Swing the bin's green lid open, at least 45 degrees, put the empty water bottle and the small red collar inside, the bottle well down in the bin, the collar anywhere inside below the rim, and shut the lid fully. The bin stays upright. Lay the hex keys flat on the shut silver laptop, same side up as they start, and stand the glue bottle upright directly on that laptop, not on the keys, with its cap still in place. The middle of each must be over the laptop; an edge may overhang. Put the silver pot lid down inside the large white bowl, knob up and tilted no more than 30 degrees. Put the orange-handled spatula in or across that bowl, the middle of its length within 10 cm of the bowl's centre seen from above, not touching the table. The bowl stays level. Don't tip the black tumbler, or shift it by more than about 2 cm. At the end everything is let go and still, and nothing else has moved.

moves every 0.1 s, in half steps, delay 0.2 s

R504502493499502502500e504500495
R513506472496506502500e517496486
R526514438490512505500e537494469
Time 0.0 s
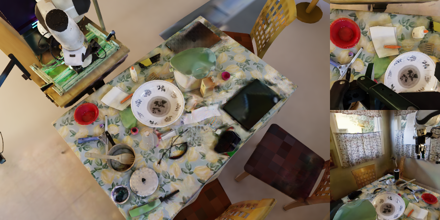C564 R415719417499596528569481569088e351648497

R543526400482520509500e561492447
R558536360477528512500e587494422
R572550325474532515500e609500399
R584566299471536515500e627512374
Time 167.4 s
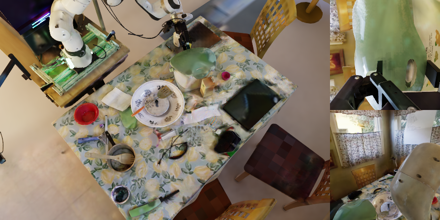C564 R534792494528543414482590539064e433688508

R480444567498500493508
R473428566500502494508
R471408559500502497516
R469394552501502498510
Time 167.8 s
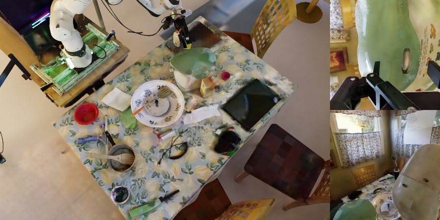C564 R533788502529541413484591537075e432688511

R476418532502500501508
R480450514
R483480499
R481498492
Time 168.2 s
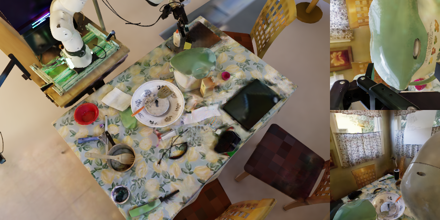C564 R532775510529540413486591538088e428683514

R481502492
R481502492
R485498493
R488494495
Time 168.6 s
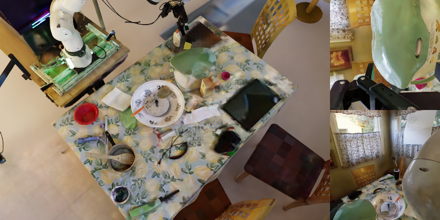C564 R531774510529541413485591538088e427682514

R494492498
R499494502
R502498504
R503502505
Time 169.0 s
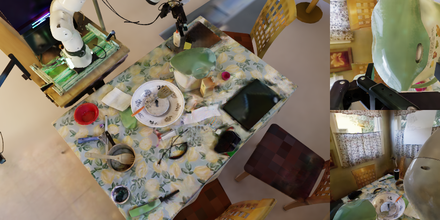C564 R529774509528540413485591537088e426680513

R505506504
R503506503
R503504500
hold
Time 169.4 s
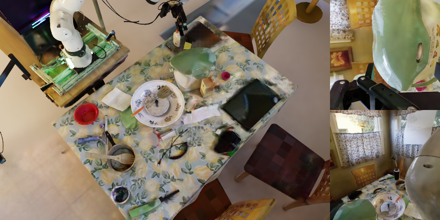C564 R529773510529541413484591538088e426680514

hold
hold
hold
hold
